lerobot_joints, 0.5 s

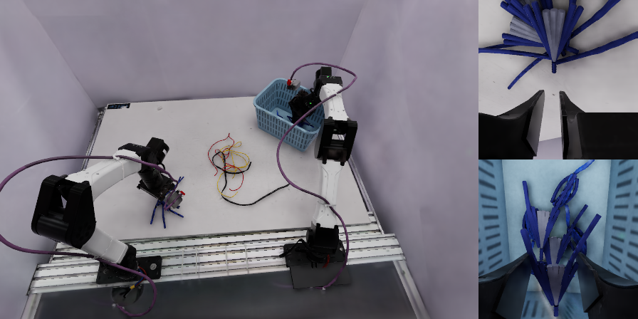R joints -12 144 140 -65 -33 -53, 548 -350 88, 40 47 -79, 74 -67 -3, 52. L joints -21 89 57 -59 0 104, 259 240 60, -1 1 -100, -81 59 1, 20. Camera -186 -46 864, 57 -4 -82, -8 -100 -1
{"right_j1.pos": -11.6, "right_j2.pos": 144.4, "right_j3.pos": 139.7, "right_j4.pos": -64.8, "right_j5.pos": -32.8, "right_j6.pos": -52.6, "right_grip.pos": 60, "left_j1.pos": -21.1, "left_j2.pos": 89.2, "left_j3.pos": 57.5, "left_j4.pos": -58.7, "left_j5.pos": 0.1, "left_j6.pos": 104.5, "left_grip.pos": 23}

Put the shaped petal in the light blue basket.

{"right_j1.pos": -10.5, "right_j2.pos": 146.3, "right_j3.pos": 139.6, "right_j4.pos": -63.8, "right_j5.pos": -29.9, "right_j6.pos": -52.6, "right_grip.pos": 52, "left_j1.pos": -21.1, "left_j2.pos": 90.8, "left_j3.pos": 53.1, "left_j4.pos": -52.9, "left_j5.pos": -0.1, "left_j6.pos": 106.6, "left_grip.pos": 24}
